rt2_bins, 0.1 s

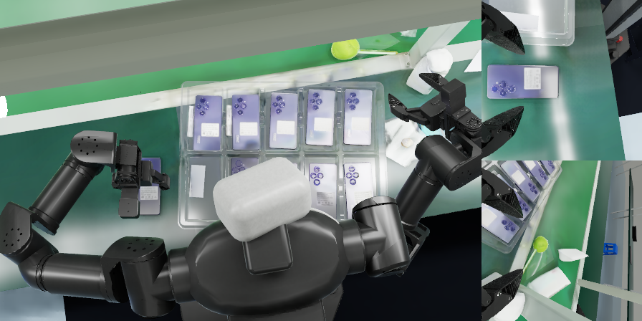R 379 -434 222, 75 33 -58, 39 -92 -2, 92. L 243 277 54, -18 2 -98, 18 98 -1, 92. Camera 11 47 1700, 16 -3 -99, -17 -99 0

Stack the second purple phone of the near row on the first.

0 128 128 128 128 128 128 0 128 128 128 128 128 128 0
